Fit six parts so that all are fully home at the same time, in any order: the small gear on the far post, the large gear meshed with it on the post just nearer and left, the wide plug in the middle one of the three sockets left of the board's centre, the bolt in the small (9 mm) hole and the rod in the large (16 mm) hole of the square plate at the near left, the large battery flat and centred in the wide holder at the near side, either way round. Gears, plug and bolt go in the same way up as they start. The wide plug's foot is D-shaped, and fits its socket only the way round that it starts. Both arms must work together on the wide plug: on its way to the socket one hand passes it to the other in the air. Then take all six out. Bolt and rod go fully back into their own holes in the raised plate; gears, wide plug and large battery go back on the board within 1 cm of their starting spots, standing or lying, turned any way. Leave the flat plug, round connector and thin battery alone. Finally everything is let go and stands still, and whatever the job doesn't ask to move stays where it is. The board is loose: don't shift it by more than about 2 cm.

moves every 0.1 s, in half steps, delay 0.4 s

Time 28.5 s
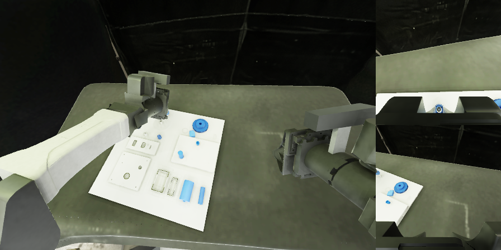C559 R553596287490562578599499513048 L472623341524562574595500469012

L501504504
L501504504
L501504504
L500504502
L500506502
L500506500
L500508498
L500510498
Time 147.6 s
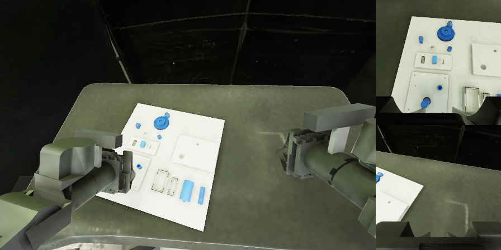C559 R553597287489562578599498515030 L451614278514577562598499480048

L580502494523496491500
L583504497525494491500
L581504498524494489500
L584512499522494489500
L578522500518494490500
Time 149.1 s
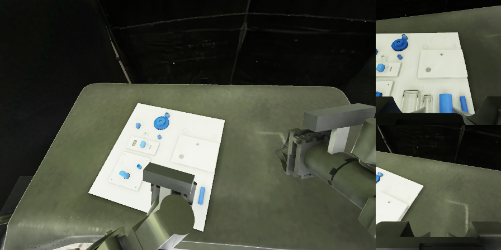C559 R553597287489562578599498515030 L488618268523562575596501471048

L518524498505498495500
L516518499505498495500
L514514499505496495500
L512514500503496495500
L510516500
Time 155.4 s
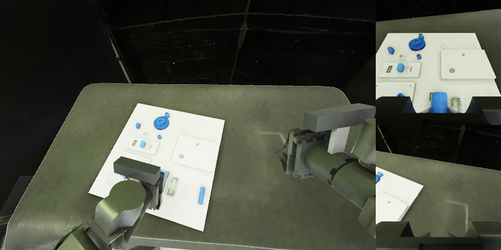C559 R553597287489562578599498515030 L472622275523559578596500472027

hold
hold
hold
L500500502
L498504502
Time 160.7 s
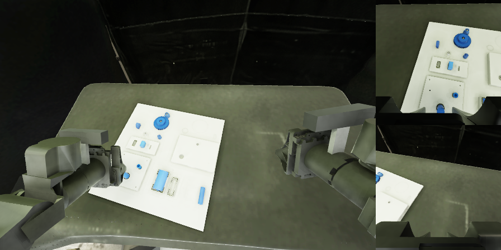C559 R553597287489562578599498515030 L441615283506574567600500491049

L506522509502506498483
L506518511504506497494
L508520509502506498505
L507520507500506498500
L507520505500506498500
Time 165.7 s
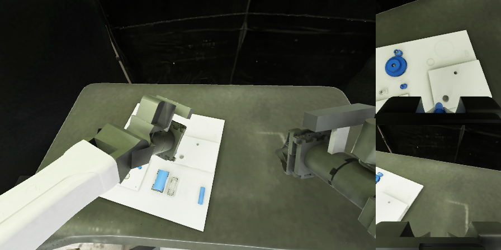C559 R553597287489562578599498515030 L483616297528582549587500451013

L522528496498506500490
L521532494498506500490
L519534494498506500490
L517530494498506500490
L517522494498506498490
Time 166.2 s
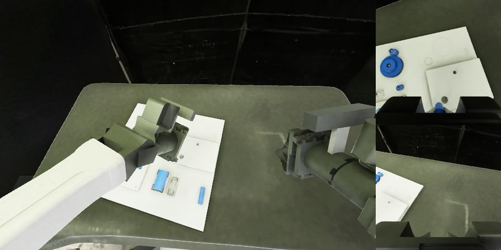C559 R553597287489562578599498515030 L484619297528583548587500450013

L517516494
L517514494
L517514492
L515514493
L513514491
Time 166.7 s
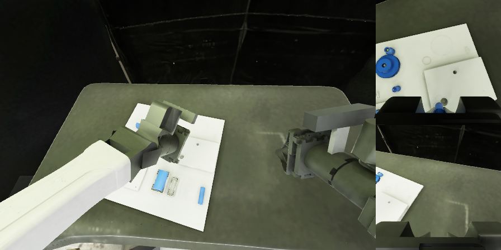C559 R553597287489562578599498515030 L485622297528584547586500449013

L509510492
L505504497
hold
hold
hold
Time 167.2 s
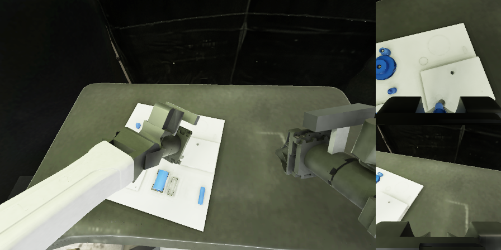C559 R553597287489562578599498515030 L486623296529584546585499448013

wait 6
L500496502
L502498502
L504500501
L504502501
L502502502
L502504502
L500504502
L500506500
L498508498
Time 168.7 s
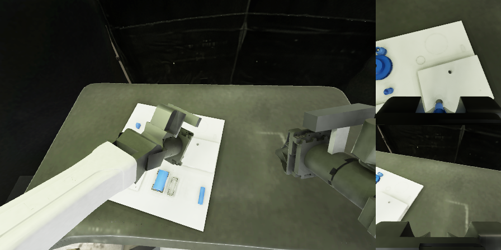C559 R553597287489562578599498515030 L487624295530584545585499447013

L498510498
L497512496
L497514495
L494516493
L494516493
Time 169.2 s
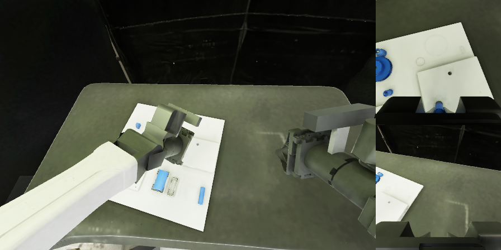C559 R553597287489562578599498515030 L488624296530583546585499447013

L494518493
L494518493
L494518493
L495516495
L495514495
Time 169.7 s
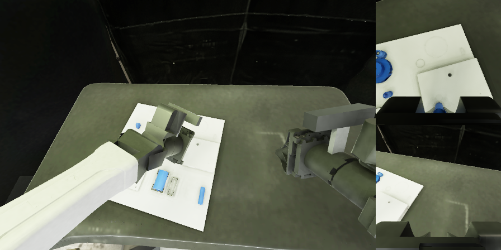C559 R553597287489562578599498515030 L488624297531583547585499447013

L495512495
L495512495
L495512495
L495512495500500500490
L494512493504500497490
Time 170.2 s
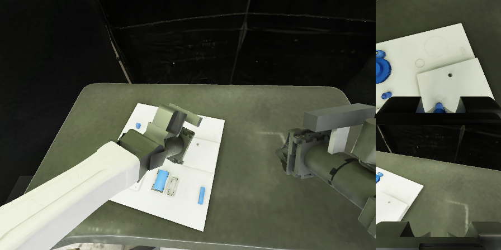C559 R553597287489562578599498515030 L488625297530583547585499447013

L494512491507500496490
L492512489507500496490
L492512489507500496490
L492512491
L492512491
L492512491
L492512489
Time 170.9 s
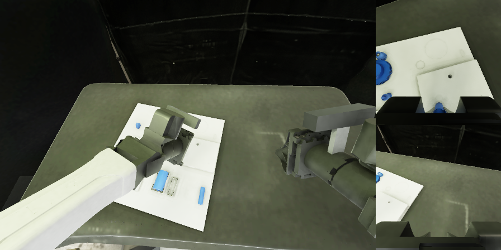C559 R553597287489562578599498515030 L488625297533579551585499447013

L492512489
L492512489
L491512487
L491512487
L491512487
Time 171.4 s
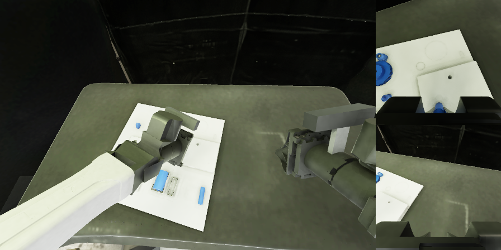C559 R553597287489562578599498515030 L489625297534577553585499447013

L491512487495500503490
L491512487495500503490
L491512487495500503490
L489512488495500503490
L492504489
L494496493498500502490
L497486496
L500476500500500500490
L500470500
L500464500
L500464500
L500464500
L500466500
L500464502
L500468502
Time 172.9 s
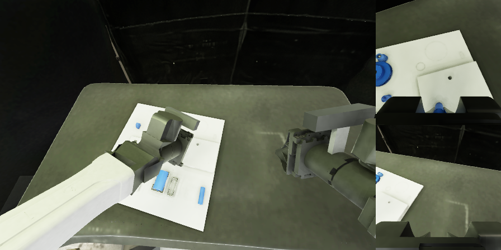C559 R553597287489562578599498515030 L489625298535577554585499447013

L500472502
L500480500
L500482500
L501486504
L501490504
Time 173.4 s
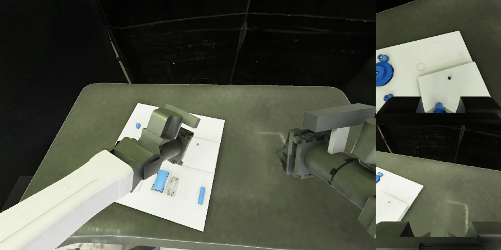C559 R553597287489562578599498515030 L489623298534578553585499447013

L501496504
hold
hold
hold
hold
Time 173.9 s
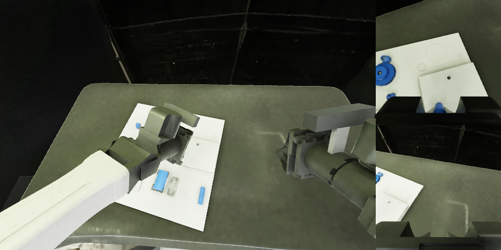C559 R553597287489562578599498515030 L488621297534577553585499447013

L498502498495500503490
L494506493489500506490
L490512492486498509490
L483526487480498512490
L482542483480498512490
L482552483480498512490
L486556482482498510490
L487552486484498509490
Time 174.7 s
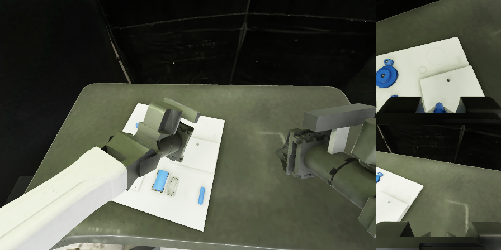C559 R553597287489562578599498515030 L489617298534577553585499447013

L489546488487498509490
L490544490487500507490
L490542492489498506490
L490542492489498506490
L492538489489500506490
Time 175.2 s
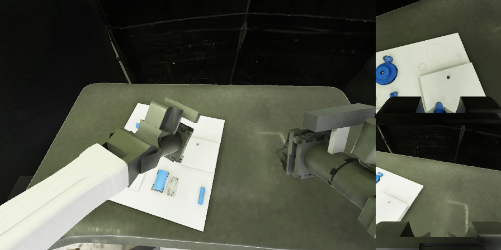C559 R553597287489562578599498515030 L488618297533580550585499447013

L492526491493500506490
L494514493
L495506497
L497506496
L497506496
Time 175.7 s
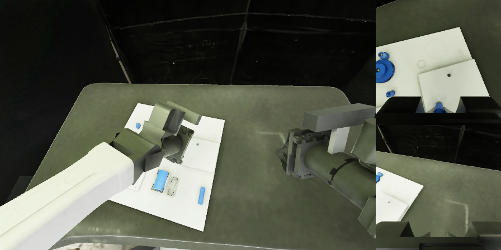C559 R553597287489562578599498515030 L488622297531582548585499447013

L497506496
L497504496
L497504496
hold
hold
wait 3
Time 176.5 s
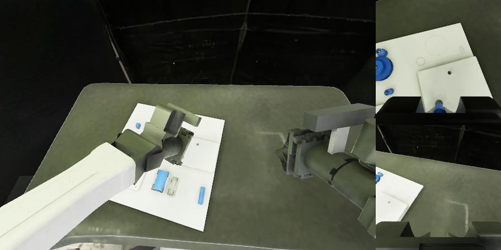C559 R553597287489562578599498515030 L487624295530583546585499447013

L502496502
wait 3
L500500502
L501504504500498498490
L501506504
L501508504
L501510504
L501510504
L501510506
L502510508
L502508510
L502508510
L504508511
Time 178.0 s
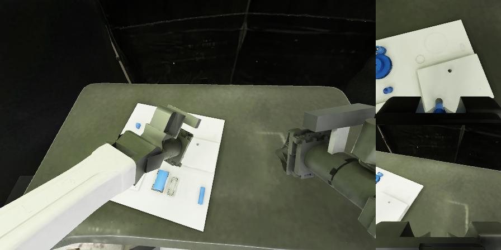C559 R553597287489562578599498515030 L487625295530584545585499447013

L505508513
L505508513
L505508513
L505508515
L508510517
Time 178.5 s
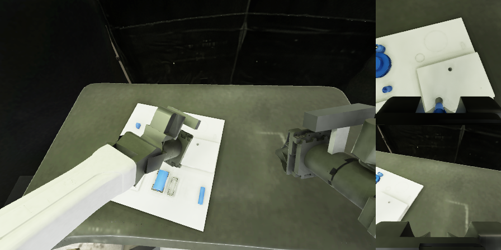C559 R553597287489562578599498515030 L487625294529584545585499447013

L508510517
L508510517
L507510515
L507510515505500497490
L504510511507500496490
L501510506509498494490
L498506498511498494490
L498494500513500491490
L498486498511500494490
